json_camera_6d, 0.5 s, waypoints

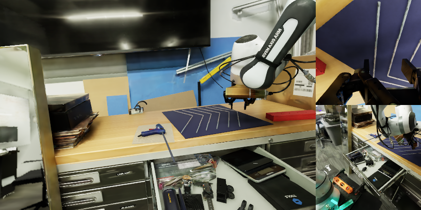R 399 10 762, 26 72 64, -91 -4 42, 51. Camera 298, -7 -97 -23
{"arm": {"position": [0.399, 0.010, 0.762], "rotation": [-0.328, 0.691, -0.644, -0.909, -0.044, 0.416], "gripper": 0.051}}

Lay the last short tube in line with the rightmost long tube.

{"arm": {"position": [0.400, 0.012, 0.748], "rotation": [-0.319, 0.671, -0.669, -0.911, -0.022, 0.412], "gripper": 0.051}}
